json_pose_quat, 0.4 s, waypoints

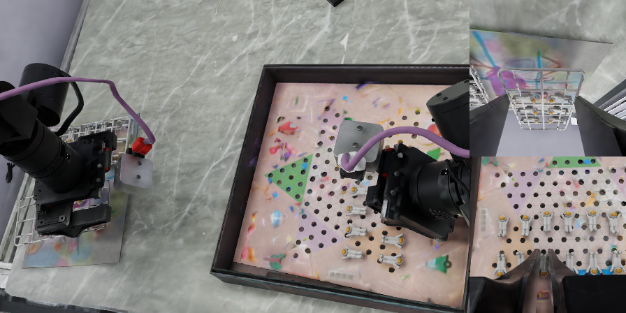R 242 -41 30, 4 85 -53, 100 -5 -1, 11. L 215 383 54, -4 7 -100, -96 -28 2, 76. Camera 2 -200 718, 36 44 -82, 21 -90 -39
{"right": {"position": [0.242, -0.041, 0.030], "rotation": [0.335, -0.636, -0.601, -0.349], "gripper": 0.011}, "left": {"position": [0.215, 0.383, 0.054], "rotation": [0.013, -0.799, 0.601, 0.037], "gripper": 0.076}}

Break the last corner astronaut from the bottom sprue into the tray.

{"right": {"position": [0.244, -0.039, 0.034], "rotation": [0.335, -0.634, -0.601, -0.353], "gripper": 0.000}, "left": {"position": [0.225, 0.387, 0.025], "rotation": [0.016, -0.761, 0.649, 0.008], "gripper": 0.036}}
